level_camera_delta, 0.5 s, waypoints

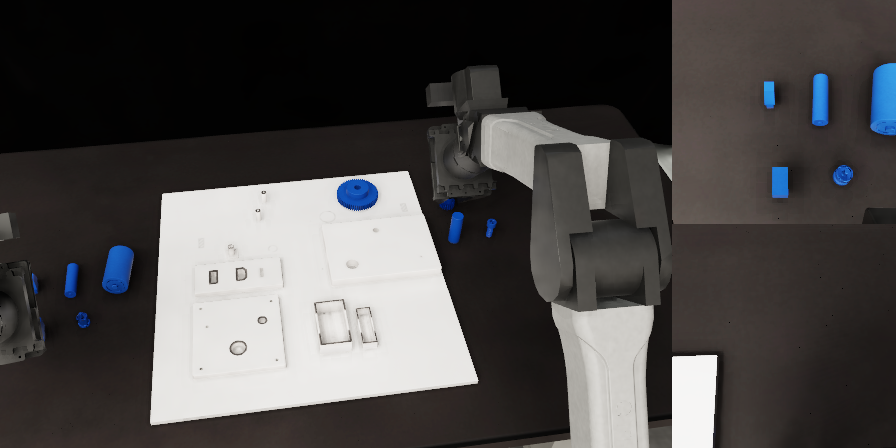R 173 683 725, -8 77 63, 99 1 12, 29. L -353 638 435, -19 70 69, 97 0 26, 29. Camera 706, 0 71 70, 100 0 0

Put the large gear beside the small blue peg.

R493435483505497501501 L500500500500500500500
